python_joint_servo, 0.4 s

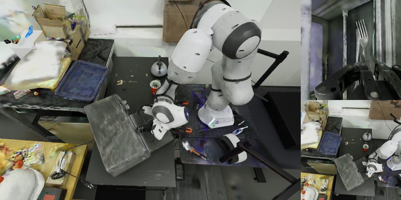R joints 14 14 7 -149 -148 147 53, 462 146 92, 74 0 -68, -63 -36 -69, 15. Camera 369 496 950, 2 -56 -83, -100 -3 0
arm.servo_j([0.252, 0.241, 0.114, -2.608, -2.584, 2.559, 0.923])
arm.gripper.move(0.015)

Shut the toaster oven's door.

arm.servo_j([0.454, 0.101, 0.241, -2.749, -1.665, 2.469, 0.116])
arm.gripper.move(0.000)
